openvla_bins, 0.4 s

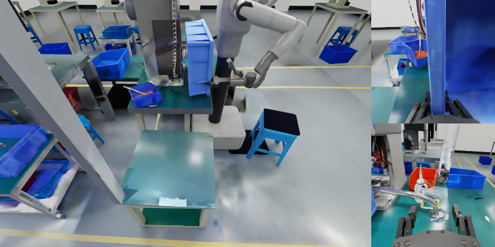R 174 -743 1359, -100 7 -3, -7 -76 65, 60. L 124 -251 958, -99 0 10, 7 -75 66, 20. Camera 622, 0 -70 -71

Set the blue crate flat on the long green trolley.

134 130 123 126 125 134 210 128 117 138 128 128 128 0
